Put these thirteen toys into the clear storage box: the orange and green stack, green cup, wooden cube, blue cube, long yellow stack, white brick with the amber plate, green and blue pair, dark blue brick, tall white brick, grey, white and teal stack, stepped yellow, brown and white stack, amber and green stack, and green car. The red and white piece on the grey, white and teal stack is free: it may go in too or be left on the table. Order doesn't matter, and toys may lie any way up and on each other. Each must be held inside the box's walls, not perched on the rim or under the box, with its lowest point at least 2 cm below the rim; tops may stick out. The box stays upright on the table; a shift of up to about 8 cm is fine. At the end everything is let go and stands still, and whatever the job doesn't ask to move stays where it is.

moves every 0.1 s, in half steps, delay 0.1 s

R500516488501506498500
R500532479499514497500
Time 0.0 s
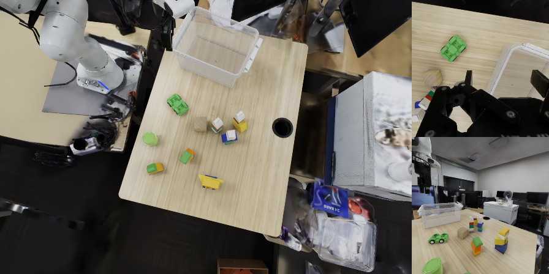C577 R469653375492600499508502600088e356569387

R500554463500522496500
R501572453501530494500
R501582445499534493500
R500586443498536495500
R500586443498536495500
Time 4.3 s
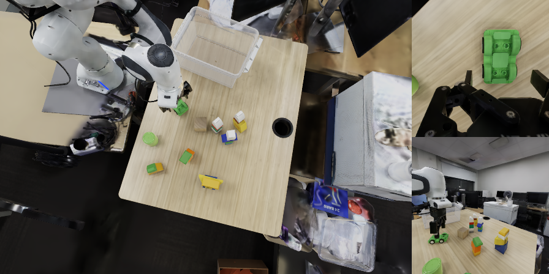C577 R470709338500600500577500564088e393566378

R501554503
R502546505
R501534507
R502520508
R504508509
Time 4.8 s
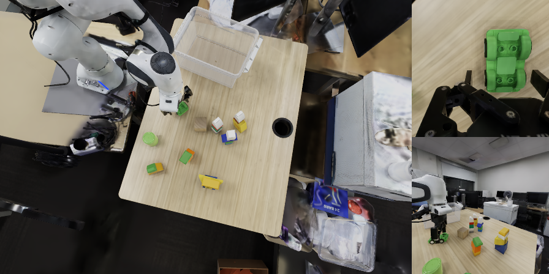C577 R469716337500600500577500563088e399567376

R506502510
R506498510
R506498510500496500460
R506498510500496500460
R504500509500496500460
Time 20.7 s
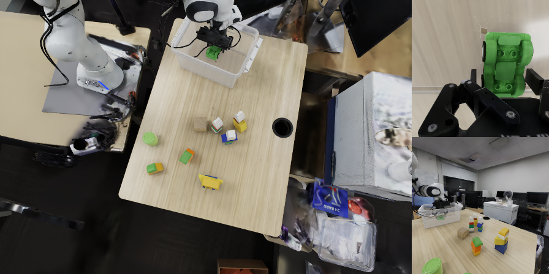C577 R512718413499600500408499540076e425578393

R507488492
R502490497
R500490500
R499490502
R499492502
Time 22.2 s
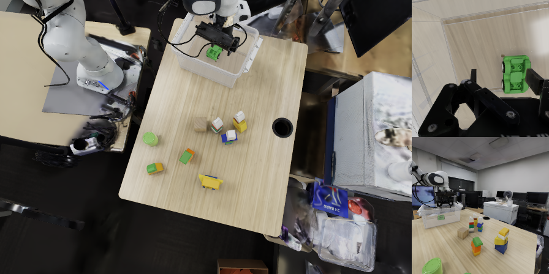C577 R516690389502600497418503557076e410570387

R505414409507530504500
R505430425507526504500
R508456433507524504485
R509476434507524504485
R511492428507526504488
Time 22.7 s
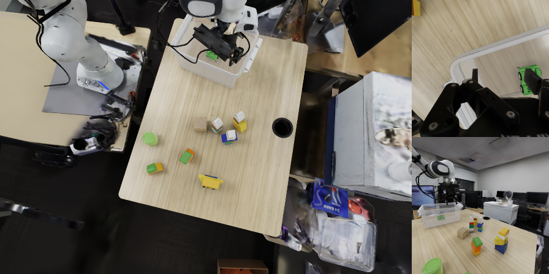C577 R517676370502600496429504570063e404568383

R513500424508526502500
R516504422510526503500
R521510422509526505500
R524514420509526505500
R526518421507526504500
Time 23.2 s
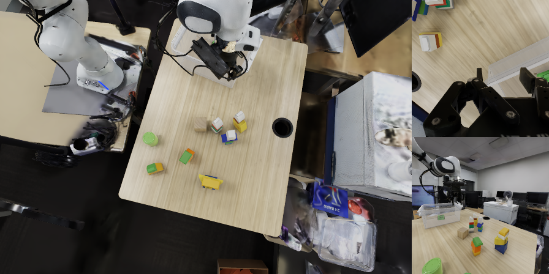C577 R517674352502600496442504581060e406569380

R528524422508526502500
R526528421508526502500
R528528422508524502500
R529530420508524502500
R532530419508526502500
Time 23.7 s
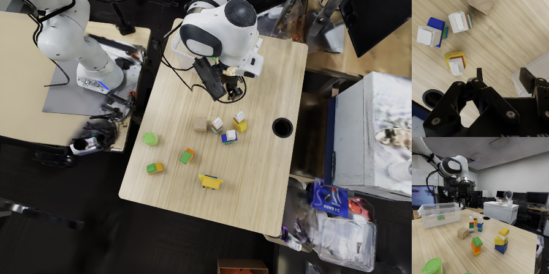C577 R518677334501600496456504590060e412571376

R531532421508526502500
R532532419508526502500
R531532416508524502500
R531532421508524502500
R528528447508516502500
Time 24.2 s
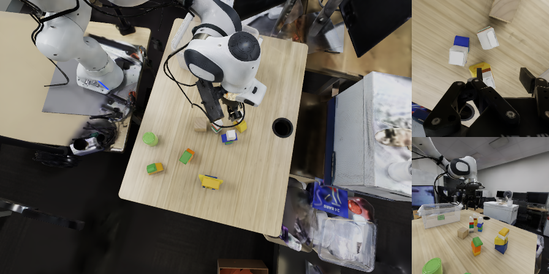C577 R520680317501600496471504596060e418575372

R527526456506514501500
R528524463506514501500
R526522466506514501500
R524520474508510502500
R522522478508508502500
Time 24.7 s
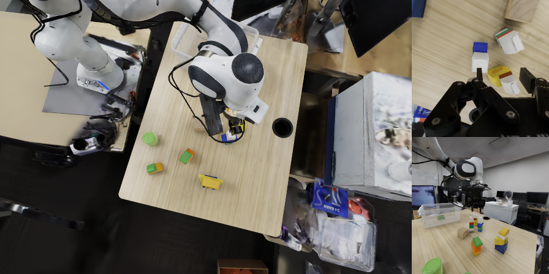C577 R522682308500600496479504598060e423578369

R521522482508508502500
R520520484509506500500
R519520486507506499500
R519520490507504499500
R518520492506504501500
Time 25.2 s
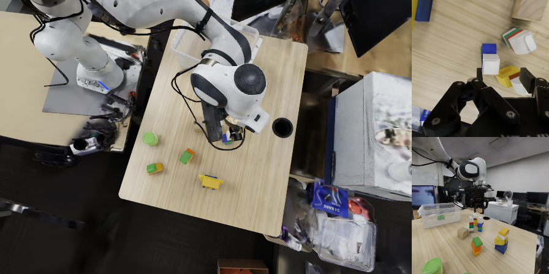C577 R522683303500600496483504599060e426580367

R518520492506504501500
R518520492506504501500
R518518496508504502500
R515518502509502500500
R516516504509502500500
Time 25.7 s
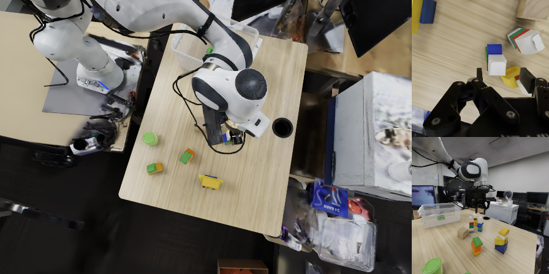C577 R523684301500600496486504599060e427581366

R514516508507500499500
R514514508507500499500
R516514509507500499500
R512514507506498501500
R510510503
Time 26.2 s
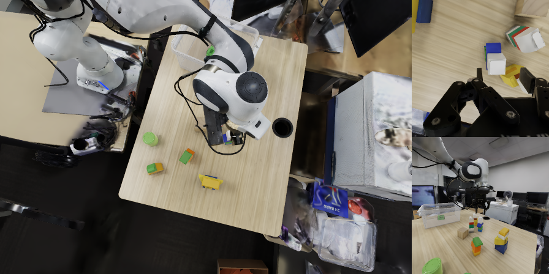C577 R524685302500600499487501599060e428582365

R506506501
hold
hold
R498496499
R496496500
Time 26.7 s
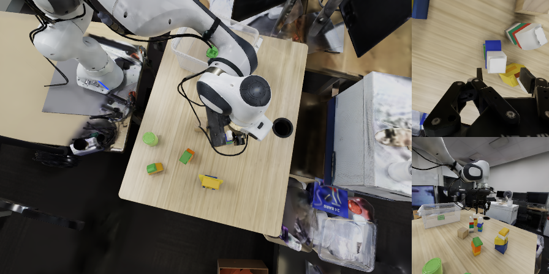C577 R525686302500600500486500599060e430584365

R497498501
R496498503
R496500503
R496500503
R498500503
R498500503
R498500503
R498500503
R496500503
R496500503
R496500503
R496500503
R496516503
R496530503
R497542501
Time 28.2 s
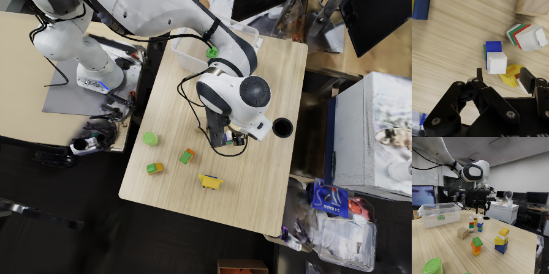C577 R524687302499600500486500599060e430584365

R501546498
R507550495
R510552494
R515546494
R515538494
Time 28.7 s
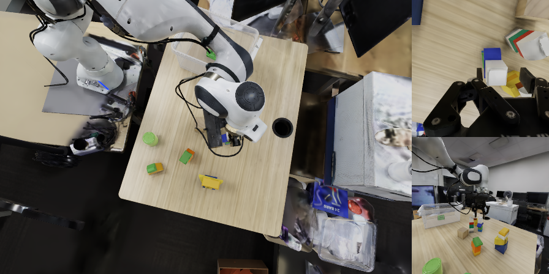C577 R523694302498600500486499599060e431584364

R515526494
R515516494
R515510494
R515508494
R515508494497500496460
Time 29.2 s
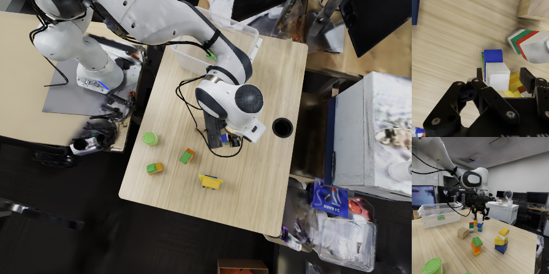C577 R523696302499600500486500599060e432585364

R512510495499500497460
R507508495499500497460
R505506496500500500460
R503502495500500500462
R502500497500500500468
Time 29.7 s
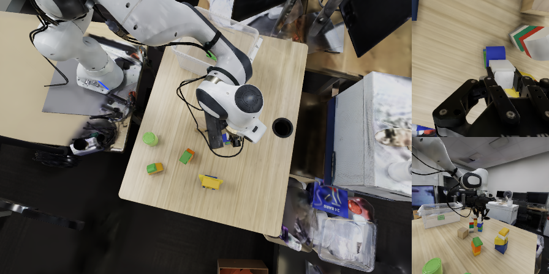C577 R524697302500600499486501599032e432586364

R502500497500500500468
R502500497500500500468
hold
hold
hold
hold
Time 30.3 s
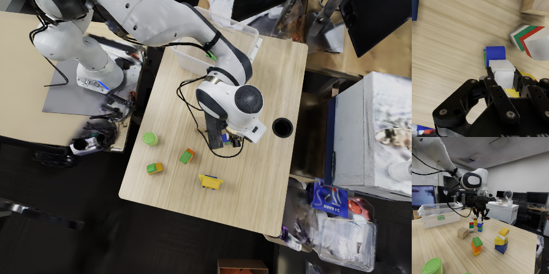C577 R525697302500600499486501599032e432586364

R500486500
R500472500
R501446510
R498420520502504501490
R493404537501506503490
R489394553501510503490
R488402571500514504490
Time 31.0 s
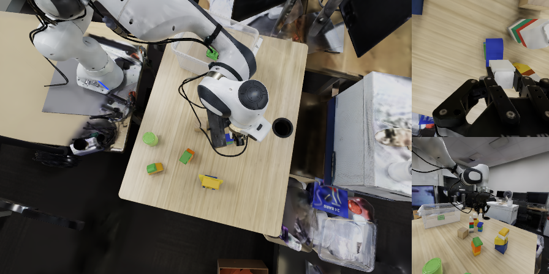C577 R527687303502600500487500599032e430584365

R485414583499516506490
R485428592497518505490
R482440598497518505490
R476448596497520505490
R470450598496520507490
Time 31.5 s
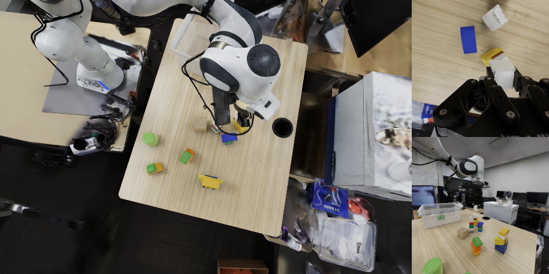C577 R531675318503600501495499600032e425579370

R469448597496520507490
R469448597496520507490
R469452597497520505490
R469458597495522504490
R469470597495522504490
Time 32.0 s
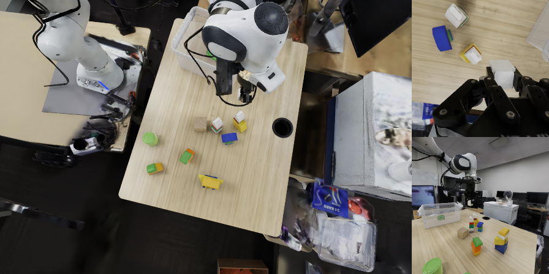C577 R533667336502600502505498600032e421576375

R468480599494522506490
R468488599496522507490
R468492599496522507490
R469494597495522504490
R470494595495522504490
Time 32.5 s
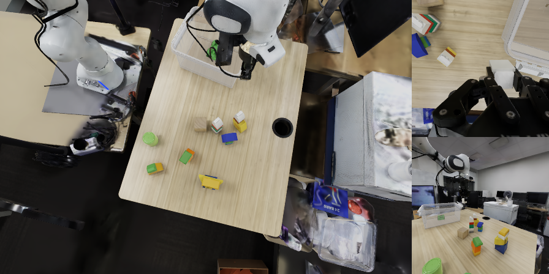C577 R534666354501600502516498599032e418574380

R471492594494522503490
R473492593494522503490
R475504589494522503490
R474518587494522503490
R475540573492520502490
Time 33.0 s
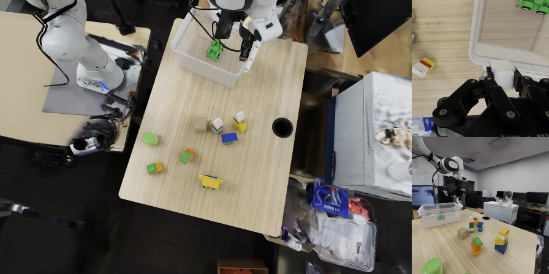C577 R534667373500600503527497596032e417573383

R479558562493518501490
R481568551493516501490
R483580543493514501490
R485584540493514501490
R487584539493514501490
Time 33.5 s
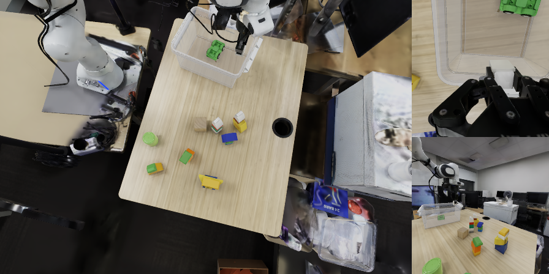C577 R534679385500600502534498594032e420574386

R488586534493512501490
R489588533493512501490
R488582530493510501490
R487584523493508501490
R487580515493506501490
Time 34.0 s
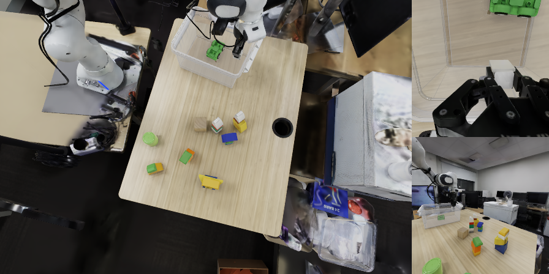C577 R534695391500600502539498592032e426578388

R486574508494506499490
R486558504496506500490
R486546501496504500490
R486536501496504500490
R486528504
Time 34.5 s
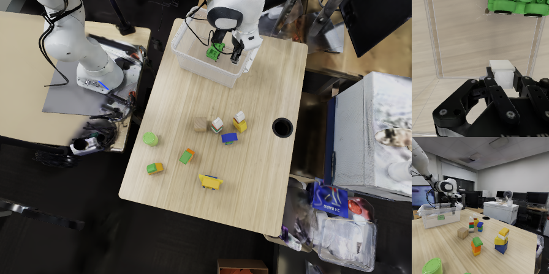C577 R534707392500600501540499592032e431582389

R485524503
R485516503
R485514503
R485512503
R485514503
